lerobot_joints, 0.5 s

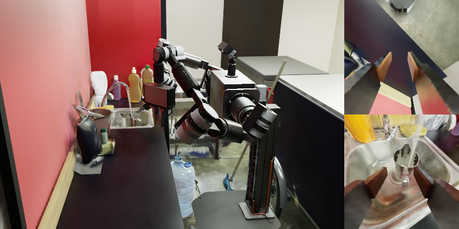R joints 18 87 -12 -103 62 106 115, 513 -264 66, 70 -35 -62, -38 -92 10, 45. L joints -32 53 -13 -90 -120 120 73, 430 445 251, -1 0 -100, -67 74 1, 28. Camera 512 1775 774, -9 -93 -34, -99 10 0
{"right_j1.pos": 17.9, "right_j2.pos": 86.9, "right_j3.pos": -11.6, "right_j4.pos": -103.2, "right_j5.pos": 62.5, "right_j6.pos": 105.7, "right_j7.pos": 115.4, "right_grip.pos": 61, "left_j1.pos": -31.6, "left_j2.pos": 53.4, "left_j3.pos": -13.5, "left_j4.pos": -90.2, "left_j5.pos": -119.5, "left_j6.pos": 120.3, "left_j7.pos": 73.1, "left_grip.pos": 38}

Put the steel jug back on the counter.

{"right_j1.pos": 16.5, "right_j2.pos": 83.7, "right_j3.pos": -12.6, "right_j4.pos": -108.4, "right_j5.pos": 59.6, "right_j6.pos": 105.4, "right_j7.pos": 123.3, "right_grip.pos": 61, "left_j1.pos": -31.6, "left_j2.pos": 53.4, "left_j3.pos": -13.5, "left_j4.pos": -90.2, "left_j5.pos": -119.5, "left_j6.pos": 120.3, "left_j7.pos": 73.1, "left_grip.pos": 38}
